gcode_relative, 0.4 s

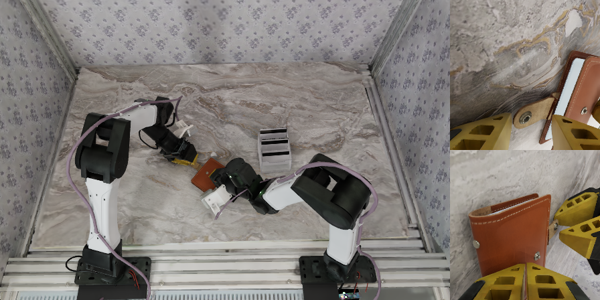R 272 33 31, 50 63 -59, 36 47 81, 0. L 333 111 20, -27 -57 -77, -28 -72 63, 28. Camera -166 -7 970, 50 0 -87, 0 -100 -1

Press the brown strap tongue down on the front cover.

T1 G91 G1 X-0.1 Y0.0 Z0.6 A0.4 B-0.3 C0.0 S0.0
T2 G91 G1 X-4.0 Y-4.6 Z23.6 A0.0 B-0.1 C0.0 S27.7
